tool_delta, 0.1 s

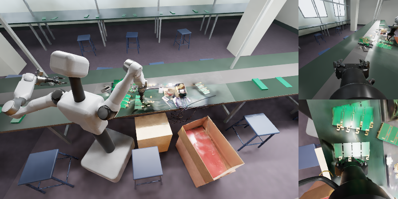R -80 1096 901, 0 100 0, 4 0 100, 14. L -909 928 1062, 62 57 54, 65 1 -76, 88. Camera 1115, 0 76 65, 100 0 0

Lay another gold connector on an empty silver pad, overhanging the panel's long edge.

R501501504500500500486
